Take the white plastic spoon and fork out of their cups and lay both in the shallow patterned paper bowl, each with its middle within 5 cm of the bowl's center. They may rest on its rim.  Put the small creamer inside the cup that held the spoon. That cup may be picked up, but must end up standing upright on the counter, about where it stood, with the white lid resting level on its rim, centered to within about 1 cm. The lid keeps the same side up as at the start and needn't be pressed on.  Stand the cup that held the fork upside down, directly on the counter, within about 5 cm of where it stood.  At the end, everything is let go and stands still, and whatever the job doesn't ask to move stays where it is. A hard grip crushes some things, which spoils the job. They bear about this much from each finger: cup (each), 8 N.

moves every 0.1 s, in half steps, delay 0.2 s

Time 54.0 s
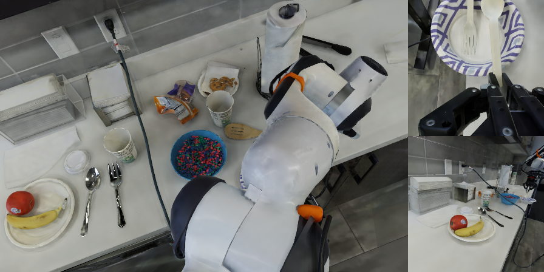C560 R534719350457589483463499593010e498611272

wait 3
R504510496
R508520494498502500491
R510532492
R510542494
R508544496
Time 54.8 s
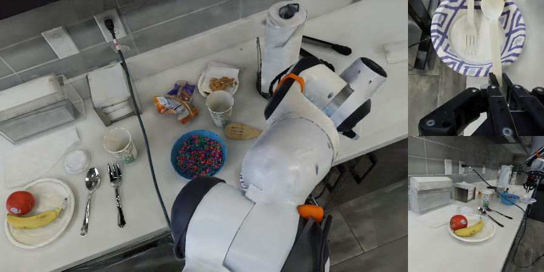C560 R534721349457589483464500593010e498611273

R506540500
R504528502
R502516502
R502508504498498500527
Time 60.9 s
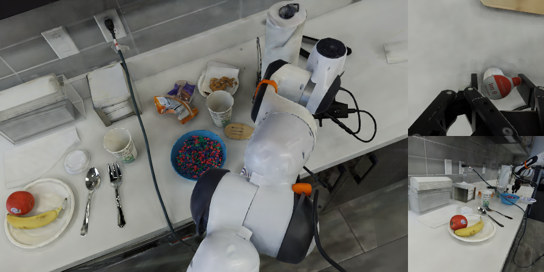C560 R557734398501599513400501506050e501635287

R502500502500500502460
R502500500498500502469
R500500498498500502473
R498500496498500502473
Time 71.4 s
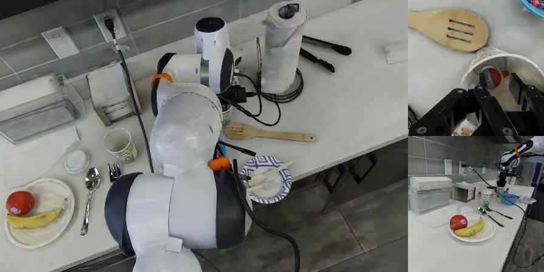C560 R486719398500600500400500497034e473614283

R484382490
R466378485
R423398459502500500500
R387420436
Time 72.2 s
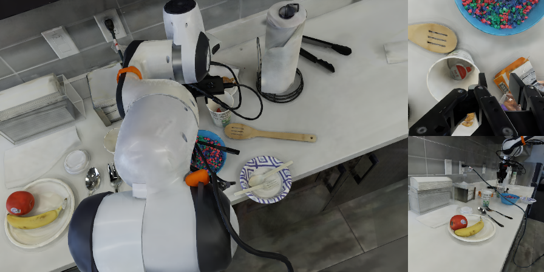C560 R462697386499600500400499497034e466600269

R343476414508500498500
R343478422508500498500
R341480436510500496500
R339482450510500496500
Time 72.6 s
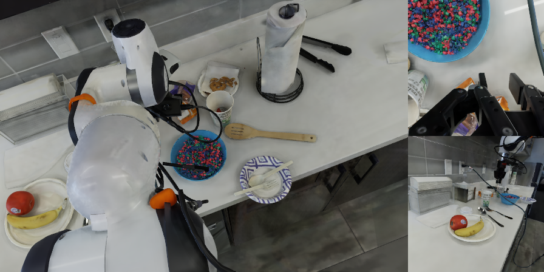C560 R438696374498600502400498497034e461594260

R337486464510500496540
R334488474510500496540
R332492490510500496540
R328496501510500496540
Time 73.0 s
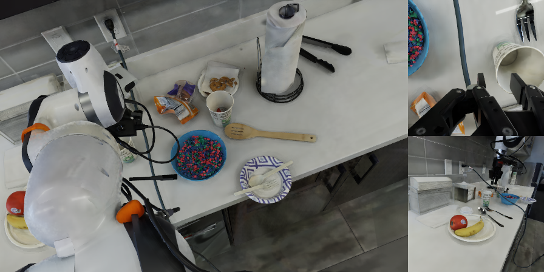C560 R412696364498600505400498497045e455592255

R322502519510500496534
R317506537508500498525
R319526549508502498517
R325542557506502498508
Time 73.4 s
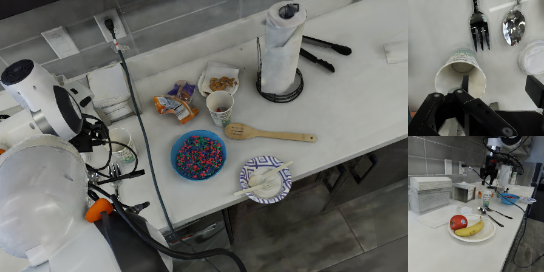C560 R386696358499600508400499497080e448595256

R357576556506502498500
R383602556
R421614553
R447616553
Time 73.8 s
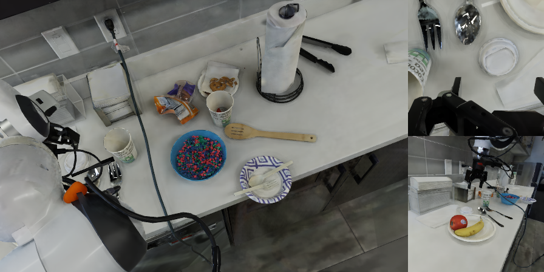C560 R363708360499600510400499497088e438604265

R467590548
R479562546506500498500
R483526542506500498500
R483502538506500498500
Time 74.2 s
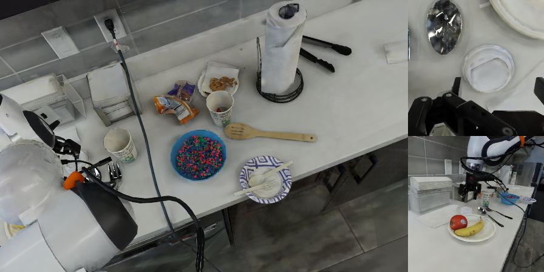C560 R360723361499600509400499497088e433611271

R485490536506500498500
R485488534506500498500
R486492532506502498500
R488494532
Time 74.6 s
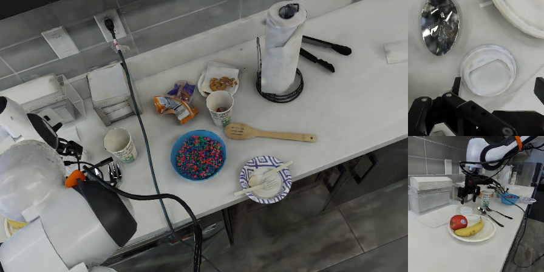C560 R359724362499600509400499497088e432613272

R490494530
R490492524
R492488518
R494488510
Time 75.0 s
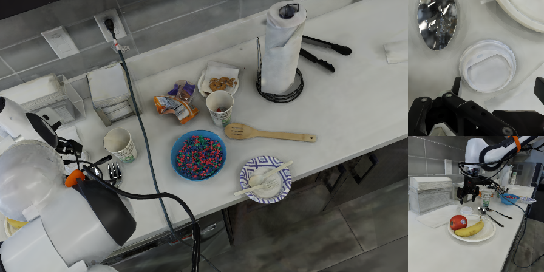C560 R358724365500599511400500497088e431614272

R498490504
R500494500
hold
R502500496
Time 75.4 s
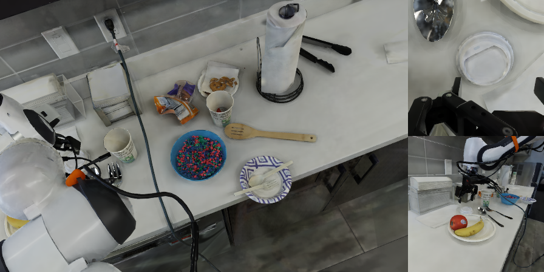C560 R357723366500599512400500498088e431615273

R502500496
R502500496
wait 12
R504514500
R508530500
R510548502
R508562508
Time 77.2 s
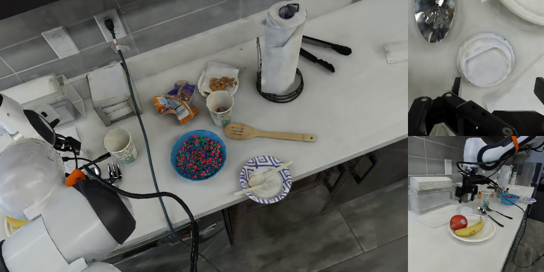C560 R358724365501599511400501498088e431615273

R504566510
R500564512
R496556512
R494546514
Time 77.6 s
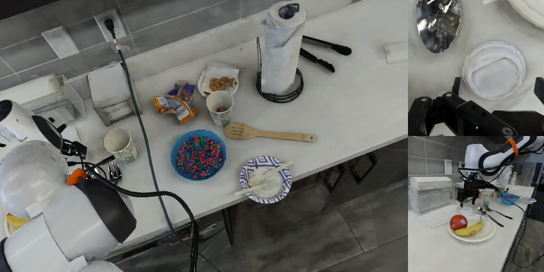C560 R360732365501599510400501498088e430617274

R492530514
R492520514
R492512514
R492508514
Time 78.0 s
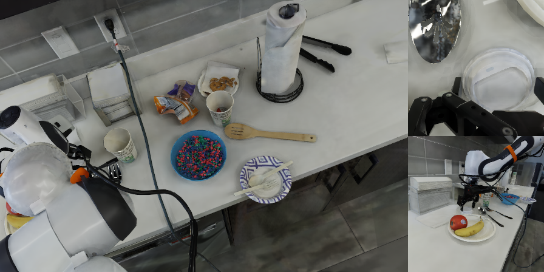C560 R361737364501599510400501498088e430619276

R492508514
R492508514
R492508512502498502460
R494508510502498502460
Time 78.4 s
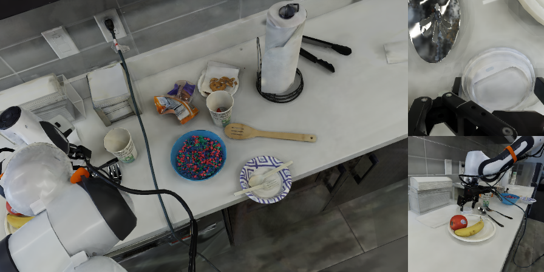C560 R360737365500599511400501498088e430619276

R494504508502500502460
R498504506500500500460
R498504504500500500460
R498504502500500500460
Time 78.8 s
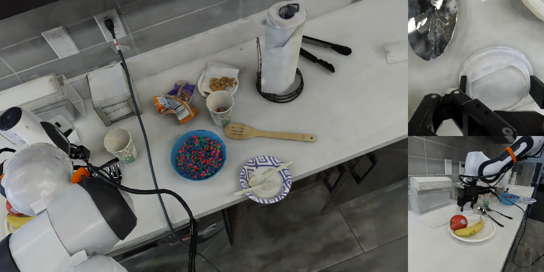C560 R360737366499599512400500498076e430620276

R498504502
R498504502
R498504502
R500504502
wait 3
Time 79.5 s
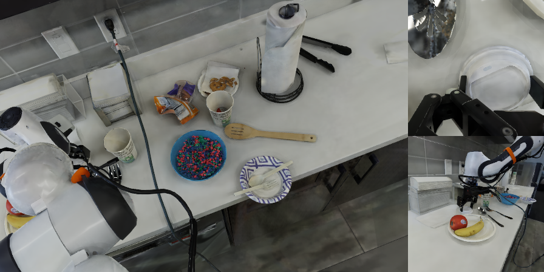C560 R359737366499599512400500497076e429620276

R500504498
R500504498
R500504498
R500504498
R500504498
R500488498
R500470498
R504426498
R510382496
R528342490
R546316481
R578318471494498500490
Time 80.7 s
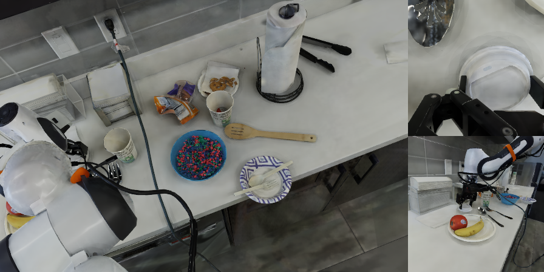C560 R359729369499599514400500498076e431617274

R601330462492496500490
R635362452492496500490
R659388442492496502490
R677420433492496502490
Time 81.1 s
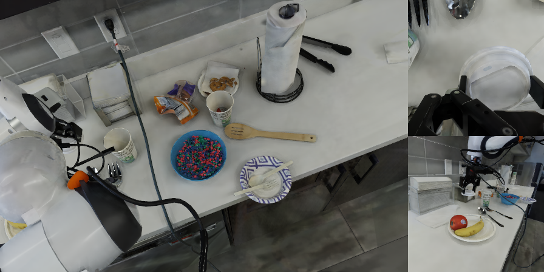C560 R372703371501599515400501499076e439605267

R687440429492496502490
R691458429492496502490
R689468433494494504490
R683476449496494504490
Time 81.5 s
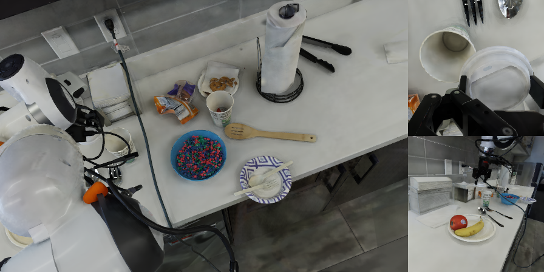C560 R395695369502599513400502500076e449596259

R679482463496494506490
R672488489494496506490
R662492510492496506490
R649498538492494506490
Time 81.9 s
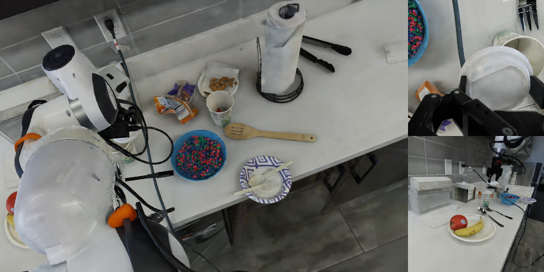C560 R427694370503599511400503500076e457591254

R635504558488494506490
R613510586486494506490
R596516611484494506490
R570518615484494506490
